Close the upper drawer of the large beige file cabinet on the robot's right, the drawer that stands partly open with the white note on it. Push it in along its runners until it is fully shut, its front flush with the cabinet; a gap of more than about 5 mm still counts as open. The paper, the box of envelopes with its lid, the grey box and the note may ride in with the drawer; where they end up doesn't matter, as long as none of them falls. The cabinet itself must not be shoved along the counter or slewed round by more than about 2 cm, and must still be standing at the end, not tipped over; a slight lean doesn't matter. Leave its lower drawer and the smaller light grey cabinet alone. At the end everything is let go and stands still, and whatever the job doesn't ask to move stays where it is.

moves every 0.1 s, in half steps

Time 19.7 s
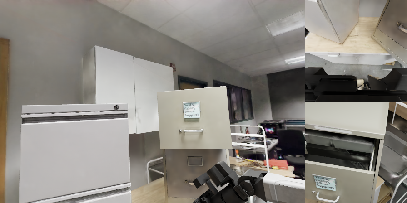C495 R541608393452569554574499568073

R503484505507506502460
R509468512514512505460
R516440523525520510460
R524420529532526510462
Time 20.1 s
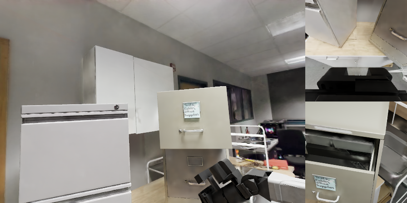C495 R542602396452562562577497564008

R531404537536530511483
R535398545536534511500
R538400548536536511500
R541404551536536509500
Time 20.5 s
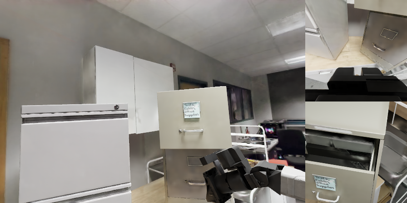C495 R545585402457543579586491551000

R545408552536536509500
R545408554533536508500
R550410557533536508500
R552410563535538507500
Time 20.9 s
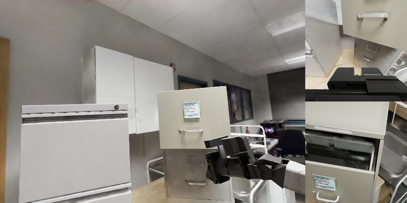C495 R549566410467519592593492535000

R550424570532538504500
R547436575527538501500
R545448583525538500500
R544454588525536500500
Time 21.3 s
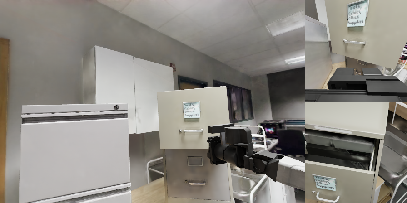C495 R555549422483496598598496517000

R542466588523534500500
R540476589521532501500
R528496575512526497500
R520514561505520495500
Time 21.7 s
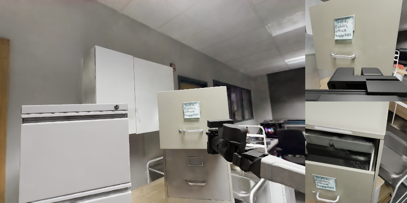C495 R560541433497480598600499503000

R512520546500516494500
R512518538501514496500
R511520534499512496500
R509522535499510496500
